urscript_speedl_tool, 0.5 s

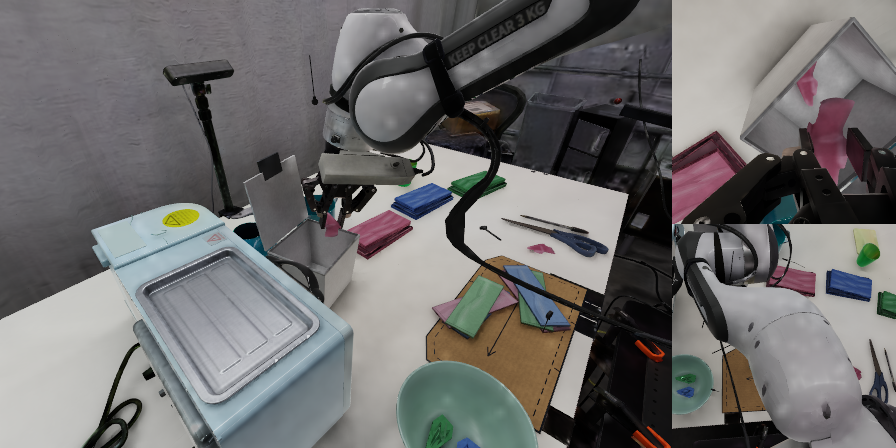R -10 341 528, -18 98 9, -96 -16 -23, 31. Camera 523, 0 55 84, 100 0 0

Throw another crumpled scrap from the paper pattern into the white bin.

speedl(in_tool([0.008, -0.008, 0.056, 0.00, 0.00, 0.00]), a=5)
rq_move(255)
